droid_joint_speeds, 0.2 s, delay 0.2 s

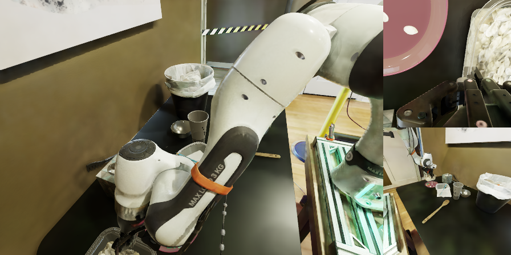R joints 37 52 -3 -92 14 158 21, 612 428 68, 17 19 -97, -4 98 19, 5. Camera 344 561 650, 33 -73 -60, -92 -39 -4

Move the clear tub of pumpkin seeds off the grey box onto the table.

[-0.01, 0.00, 0.01, 0.00, 0.02, 0.01, 0.00, 0.60]
